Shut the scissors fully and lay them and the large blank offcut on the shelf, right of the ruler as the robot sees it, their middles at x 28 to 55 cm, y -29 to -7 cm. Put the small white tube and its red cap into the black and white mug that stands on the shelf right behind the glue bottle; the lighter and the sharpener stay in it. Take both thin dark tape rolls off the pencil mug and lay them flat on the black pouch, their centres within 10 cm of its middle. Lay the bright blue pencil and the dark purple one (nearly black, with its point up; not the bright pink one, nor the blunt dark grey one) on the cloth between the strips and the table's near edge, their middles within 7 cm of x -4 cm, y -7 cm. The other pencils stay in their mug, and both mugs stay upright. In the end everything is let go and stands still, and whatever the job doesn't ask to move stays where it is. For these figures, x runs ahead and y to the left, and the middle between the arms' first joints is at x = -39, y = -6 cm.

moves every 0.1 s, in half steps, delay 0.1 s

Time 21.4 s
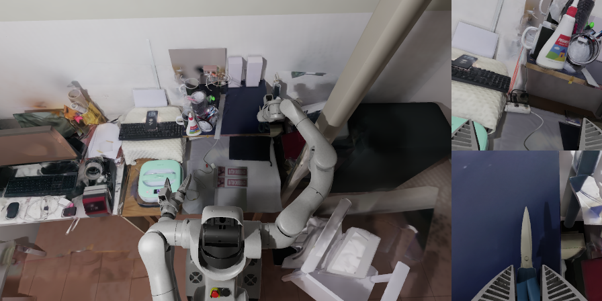C561 R556800479497586550600500505028e593731365 L441809387507534594595468504119e446759224

R492520534
R500536541
R499540529
R495538509
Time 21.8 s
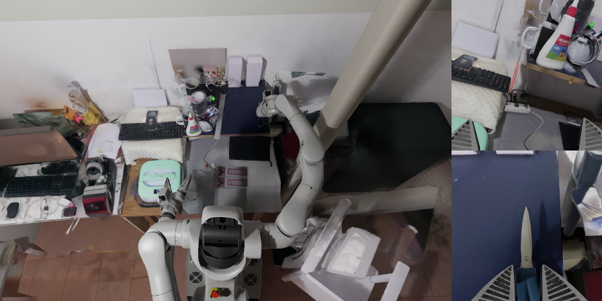C561 R555803486497586551600500504028e584731369 L441809387507534594595468504119e446759224

R497530499
R500524500
R499520498
R501518497
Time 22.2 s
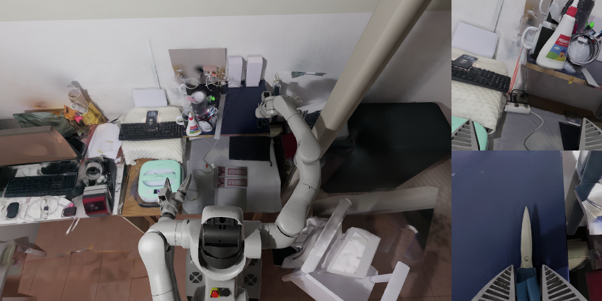C561 R555807486497586551600500505028e582733370 L441809387507534594595468504119e446759224

R501514497497500499518
R504510498499500498518
R501508497499500498512
R502508499
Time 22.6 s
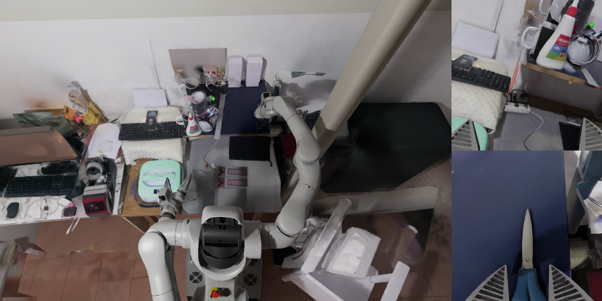C561 R555807486497586550600500505044e582733370 L441809387507534594595468504119e446759224

R504508498
R502506499
R502504499
R500486485
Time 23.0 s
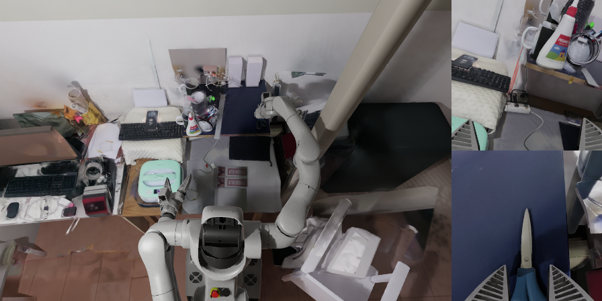C561 R555808486498586550600500505045e583733370 L441809387507534594595468504119e446759224

R499466472
R497440462
R500424457
R502432462
